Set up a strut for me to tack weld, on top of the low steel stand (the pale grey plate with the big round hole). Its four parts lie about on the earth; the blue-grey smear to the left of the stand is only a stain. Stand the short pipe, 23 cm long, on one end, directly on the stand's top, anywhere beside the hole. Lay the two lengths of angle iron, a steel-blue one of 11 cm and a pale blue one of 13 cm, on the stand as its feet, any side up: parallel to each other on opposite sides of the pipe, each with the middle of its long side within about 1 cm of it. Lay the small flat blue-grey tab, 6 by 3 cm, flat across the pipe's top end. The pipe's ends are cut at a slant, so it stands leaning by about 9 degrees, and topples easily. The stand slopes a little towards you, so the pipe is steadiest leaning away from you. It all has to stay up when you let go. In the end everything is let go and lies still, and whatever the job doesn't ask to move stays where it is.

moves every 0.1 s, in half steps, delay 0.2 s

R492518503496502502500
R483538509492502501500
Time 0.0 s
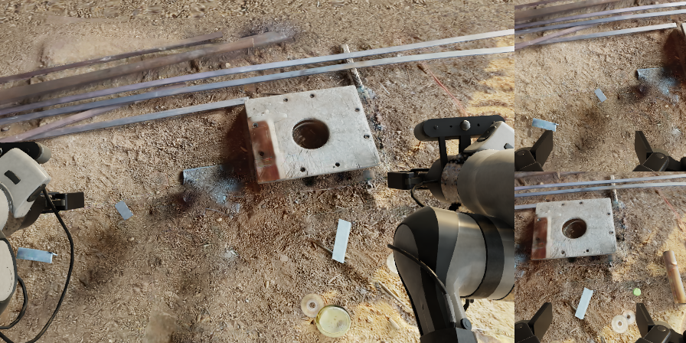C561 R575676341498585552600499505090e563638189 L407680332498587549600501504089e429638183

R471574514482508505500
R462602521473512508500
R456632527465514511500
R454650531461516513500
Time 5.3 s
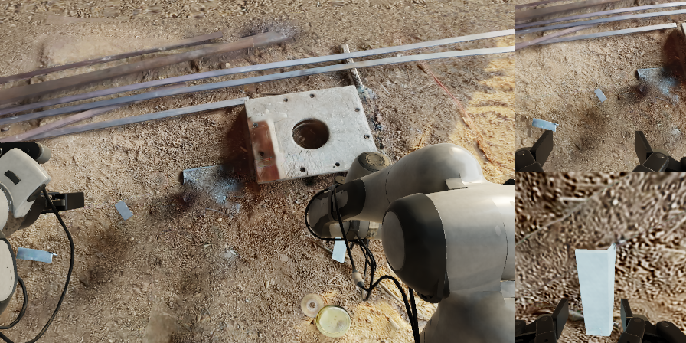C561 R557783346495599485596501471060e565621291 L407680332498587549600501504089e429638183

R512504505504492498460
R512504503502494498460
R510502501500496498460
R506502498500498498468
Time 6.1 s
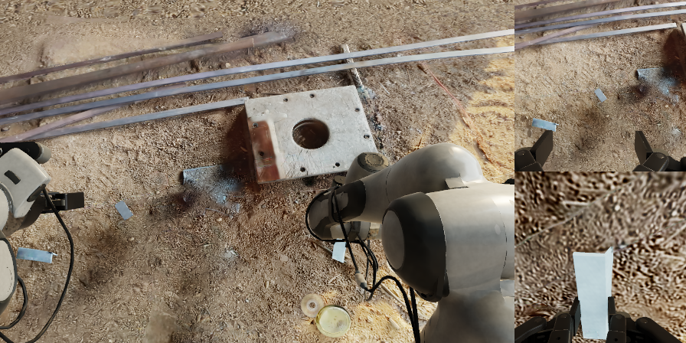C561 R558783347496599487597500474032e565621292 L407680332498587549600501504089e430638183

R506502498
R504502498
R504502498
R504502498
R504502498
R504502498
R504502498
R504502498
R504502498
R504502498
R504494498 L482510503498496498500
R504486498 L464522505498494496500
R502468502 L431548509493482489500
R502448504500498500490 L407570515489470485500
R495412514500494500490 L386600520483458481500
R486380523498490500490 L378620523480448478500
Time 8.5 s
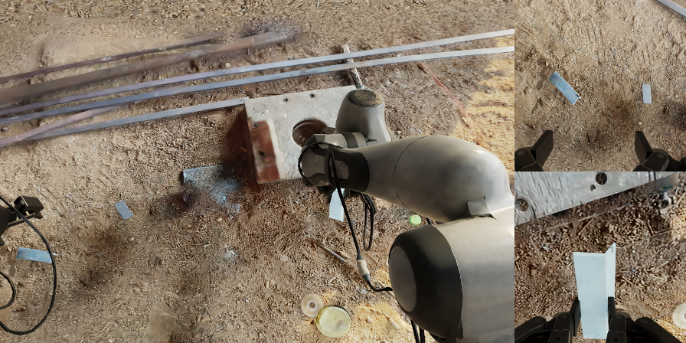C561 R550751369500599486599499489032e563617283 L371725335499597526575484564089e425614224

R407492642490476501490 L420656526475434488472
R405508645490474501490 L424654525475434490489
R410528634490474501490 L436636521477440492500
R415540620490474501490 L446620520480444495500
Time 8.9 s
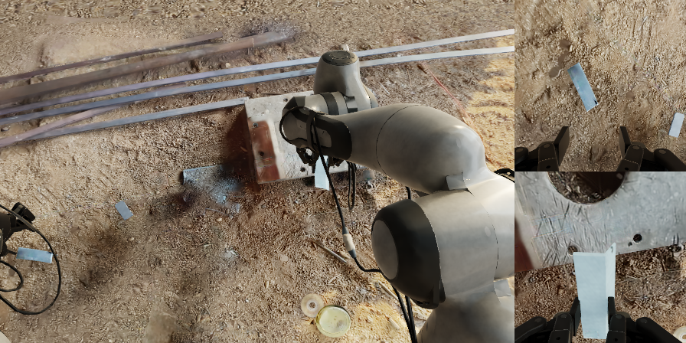C561 R540748389502599484600498499032e560624296 L361748336500599513549489586060e417613250

R427546589492478501490 L459592519484454497500
R439544564492480501490 L471572518488460499500
R451532537494486502490 L481550517492470499500
R459516519496490502490 L489536517496476500500
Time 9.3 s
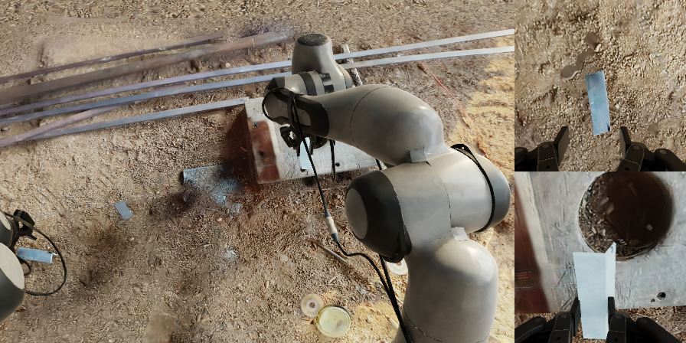C561 R533758404504598482599498510032e557637310 L355765337500600502526498597060e410617270

R463498509496492502490 L495524516500484500500
R466486502498494502490 L497516516500490502500
R466478500498494502490 L499508514502494502500
R466474498 L501504514
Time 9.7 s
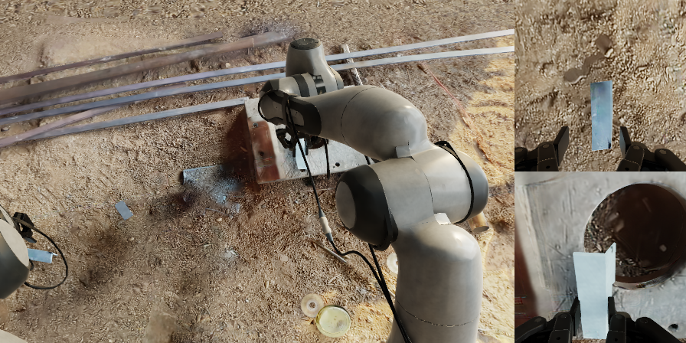C561 R532763407504598481599498513032e556643316 L354770337500600499518501598060e408620276

R466474498 L501502514
R466474496 L501502512
R466476496 L501502512
R470478496 L501504510
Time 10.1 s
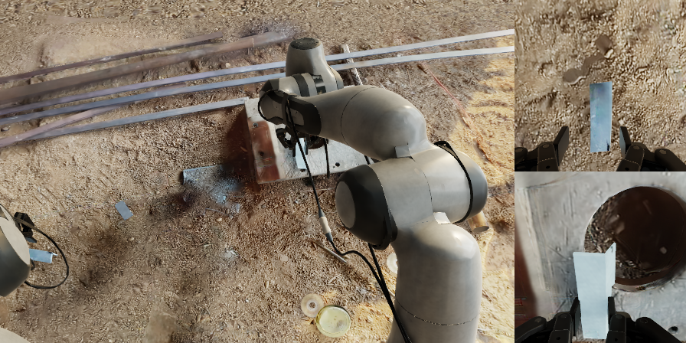C561 R532763407504598481599499513032e556643316 L354770338500600499517501599060e408620277

R480484497 L500504506
R492492497 L498504504
R500496496
R504498496
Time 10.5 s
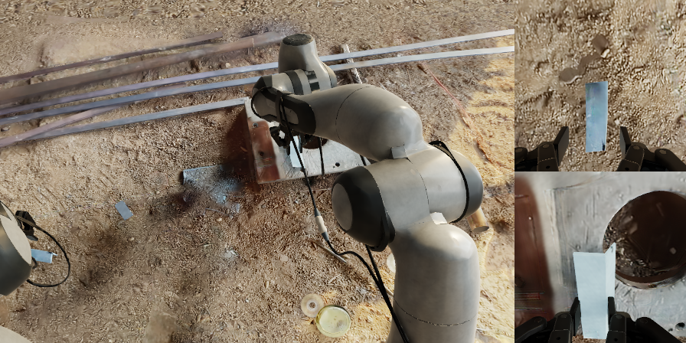C561 R527760407504598480599499516032e555643316 L354770339500600500516500599060e408620277

R504500496
R504500498
R504500498
R502500496
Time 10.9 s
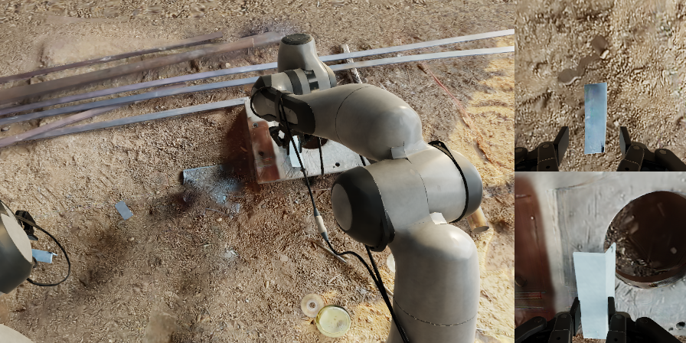C561 R528760407504598480599499516032e555643316 L354770339500600500516500599060e408621278

R500500496
R498500496
R498500496
R498500496
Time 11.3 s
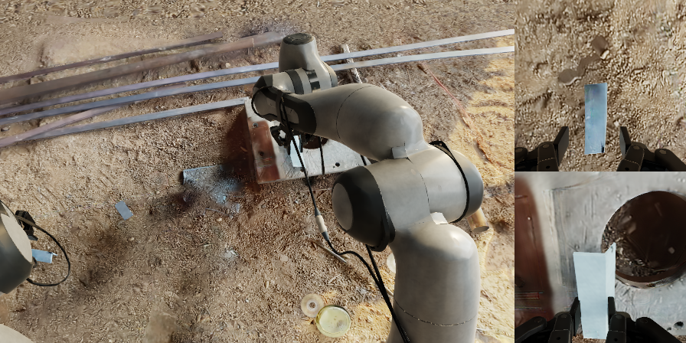C561 R528761407504598480599499515032e555643316 L354770339499600500516500599060e408621278

R498498496
R498498498
R498498498
hold
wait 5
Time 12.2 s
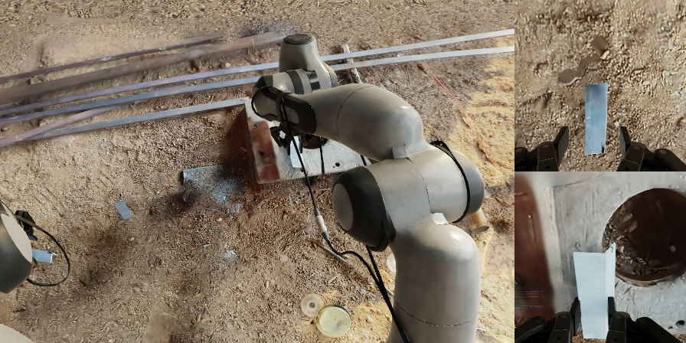C561 R528760407504598479599499515032e555643315 L354770339499600500516500599060e408621278

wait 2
R498504504 L500506498
R498508504 L500512498
R498510504 L498522500502502500500
R498510504 L498534500
R498510504 L498542500
R498510504 L498548498
R498510506 L500546500
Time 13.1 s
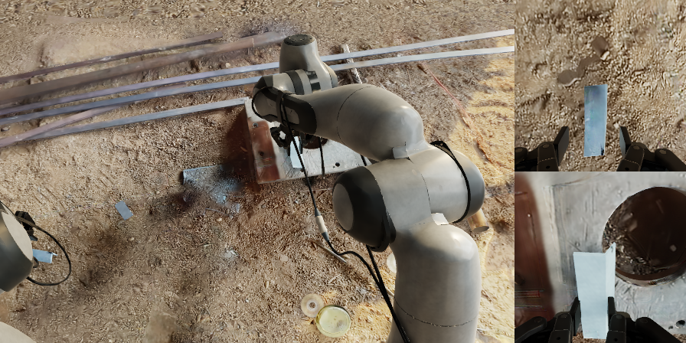C561 R528761406504598480599499515032e555643315 L353772339499600501515499599060e408622280

R500510506 L498544502
R500508506 L498536504
R500508506 L496530504
R498508506 L494524506
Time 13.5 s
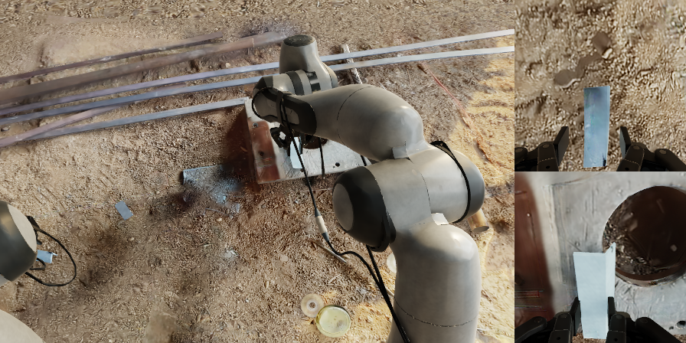C561 R528761406504598480599499515032e555643315 L354778338499600500515500599060e407624283

R498508506 L494520506
R498508506 L493518508
R498508506 L495516508
R500508506 L495514508
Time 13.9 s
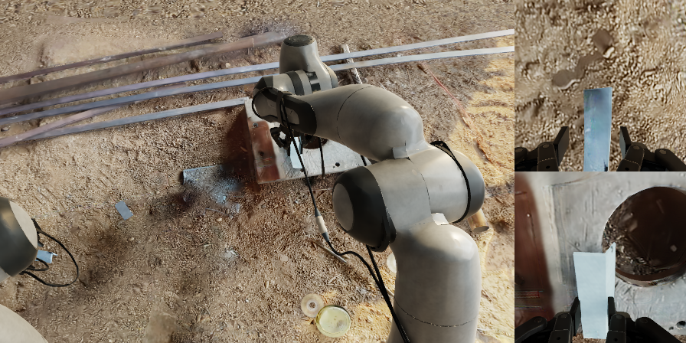C561 R528761406504598480599499515032e555643315 L354780338499600500515500599060e406625285

R500506504 L496514506
R500502506 L496512506
R500500506 L496512506
R500498506500500500528 L496510506502502498460
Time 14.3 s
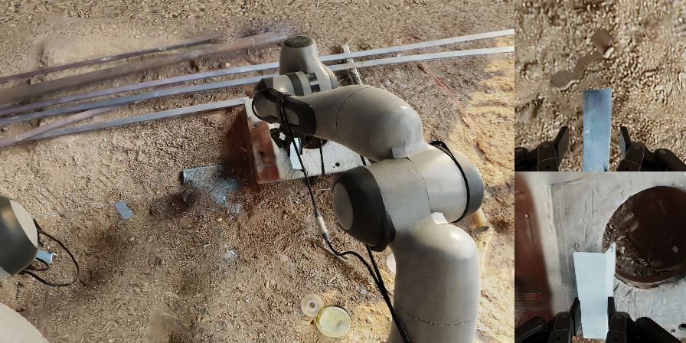C561 R528762406504598480599499515032e555644316 L353781339499600500516500599060e405626285

R500498504500500500528 L498506504500502498460
R500498502500500500528 L498504502500502500460
R500500500500500500520 L500500502500500500460
R500500498498500500507 L502498500500500500472
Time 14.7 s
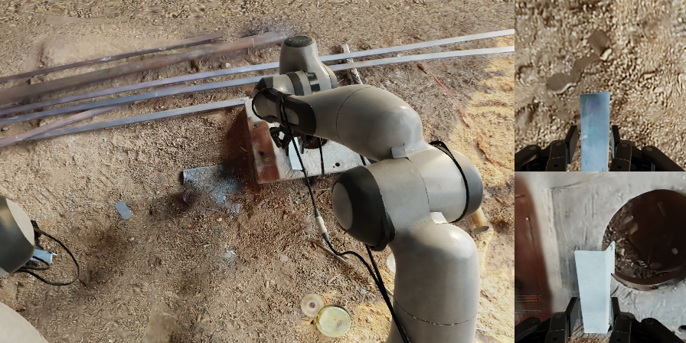C561 R528762407503598480599500515053e555644316 L353782339500600501516499599028e404626286

L502498500500500500472
L502498500500500500472
hold
hold
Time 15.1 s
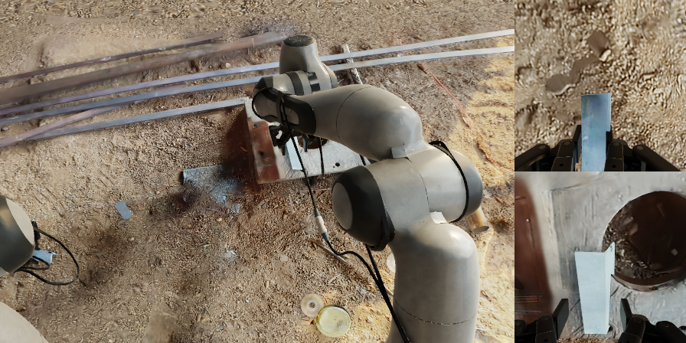C561 R528762407503598480599500515060e555644316 L353782339500600501517499599028e404626286

hold
hold
hold
hold
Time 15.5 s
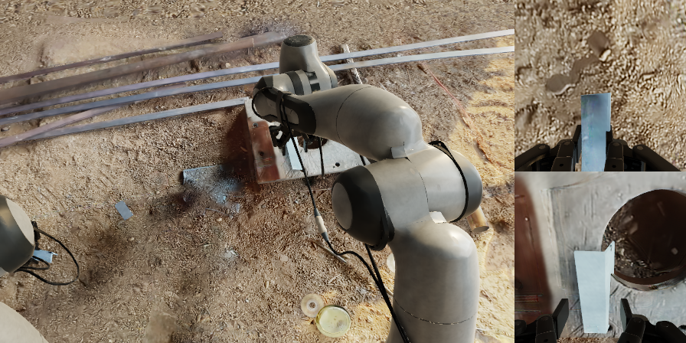C561 R528762407504598479599500515060e555644316 L353782339500600501517499599028e404626286

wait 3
R500492500 L504490500
R502484500 L504482500
R512468497 L516464505500508500490
R523452494 L525446508500512500490
R555436486502500500500 L553428516500522500490
R584426478 L577414520500528500490
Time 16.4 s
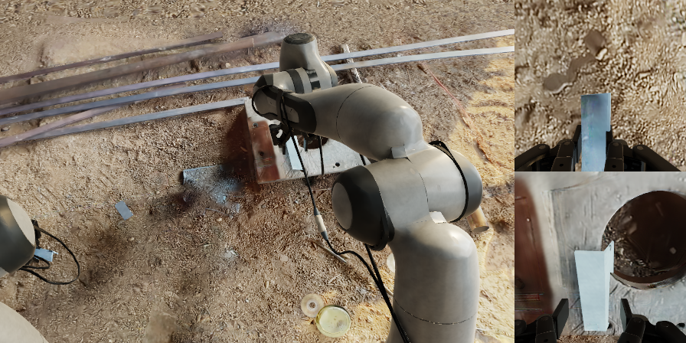C561 R529760408504598479599499514060e556643315 L354780341500600502519498598028e406625285

R621428465504500502500 L608412526498534500490
R646436452 L630414530498534500490
R661452442 L646424533498532502490
R661464438504502500500 L652432535498532502490
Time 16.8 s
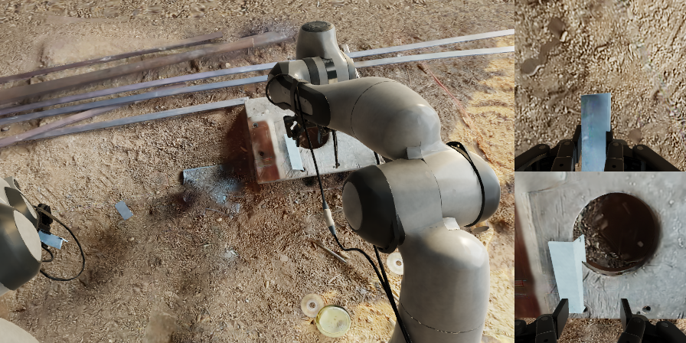C561 R543751408503598480599499514060e560638312 L367770349500600502536498593028e411621279

R657478439 L652444535498530502490
R653486441 L648450537498528502490
R651494443506500500500 L642456538498526504490
R650498445506498502500 L637460540498526504490
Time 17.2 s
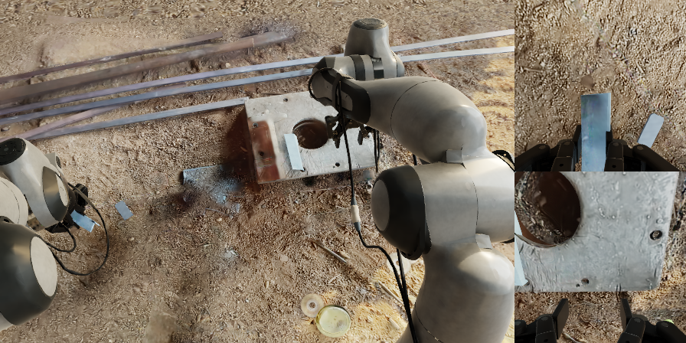C561 R569747402503598480599499513060e568631306 L392761358501600503552497586028e419617273

R652502447506498502520 L637462548498524506490
R650504447506500500520 L634462554498524506490
R650508449506500500519 L634466558498524506490
R646512450506500500506 L632472562498524506490
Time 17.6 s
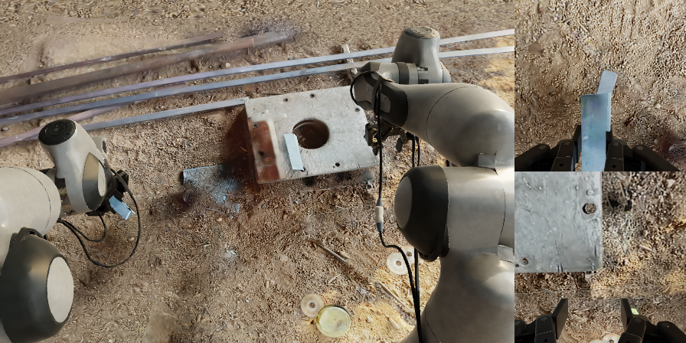C561 R594748396503598481599500513074e575629302 L416756366502600503564496577028e424616272

R646516452506498500500 L630480566498524506490
R646520454506498500500 L629488570497522508490
R645530458506498500500 L631496574497522508490
R645542462506500500500 L633500576497524508490
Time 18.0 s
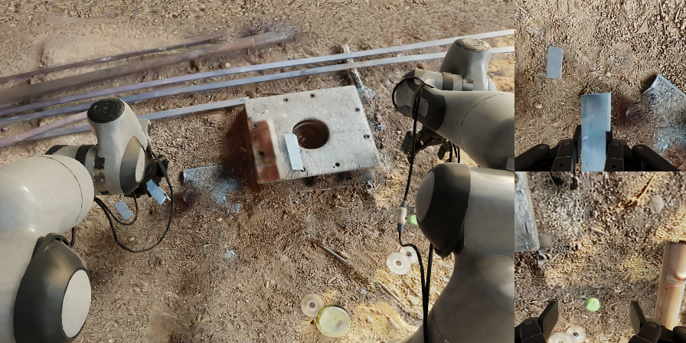C561 R619749389502598482599500512080e581629300 L439751375503600504575495567028e429618275

R631552467 L633504578497524508490
R618556475 L633506580497524508490
R593556487 L632508582497526508490
R573554495506498500500 L634512584497526508490
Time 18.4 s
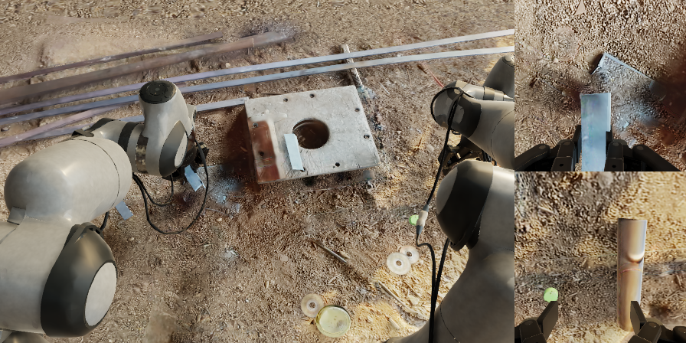C561 R641755382502599483599500511080e588631301 L463749384503600504584495555028e435622283

R546546501 L634516586499530508490
R530540504 L634522588499532510490
R516526505 L622530585499534510490
R510518507 L610534580499536508490
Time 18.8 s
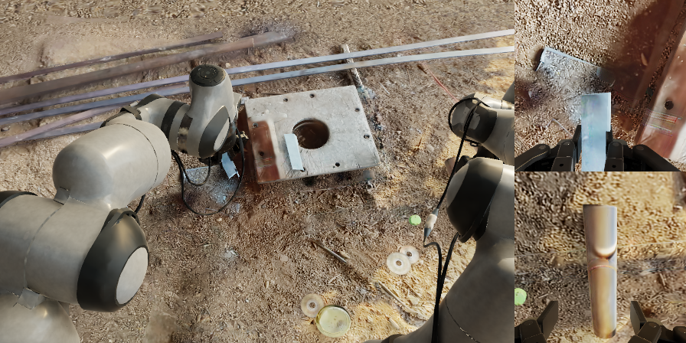C561 R650763380501599484599500511080e593635303 L486750393503600504591496541028e442630293

R506510506 L583540572499534508490
R506506504 L558542562501532508490
R506504504 L531538548501526508490
R504502504 L511534537501520508490
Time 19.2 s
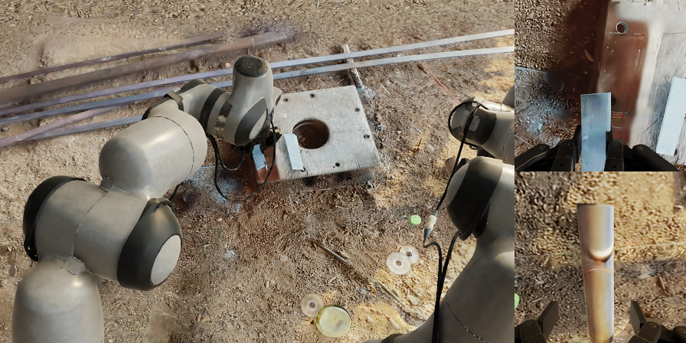C561 R650765381502599484599500511080e594637304 L504755401502600503597497524028e449640302

R504502504 L498522528501514508490
R504504502 L490514521502508506490
R502504498 L487506517502504506490
L485500513502502506490
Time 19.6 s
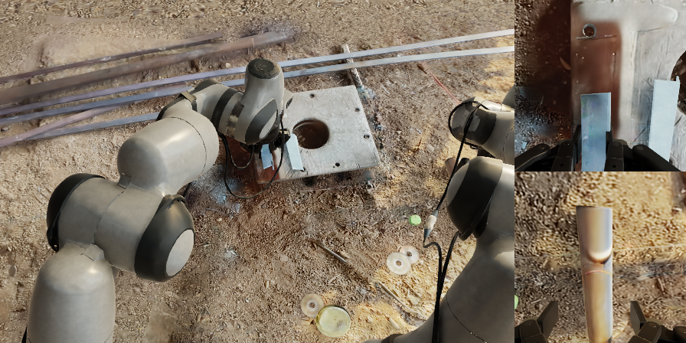C561 R651765381502599486599500512080e594637304 L507760404502600503599497516028e451646305

L485500513502502506490
R496500498 L485500513502502506490
R494500500 L485500513502502506490
R494498500 L485500513502502506490
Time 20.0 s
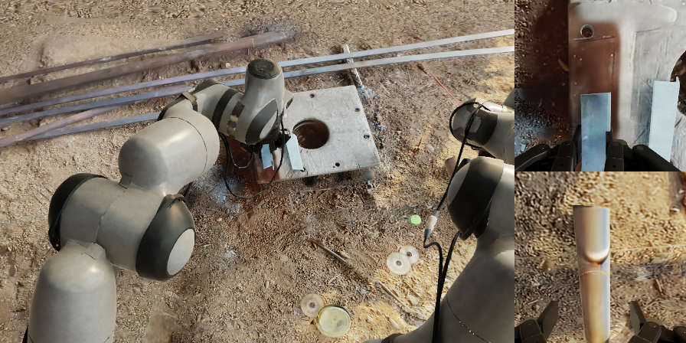C561 R651765381502599486599500512080e594637304 L507760404502600503599497516028e452647306

R496498498 L487500511
L489502507
L494502506
L496502502
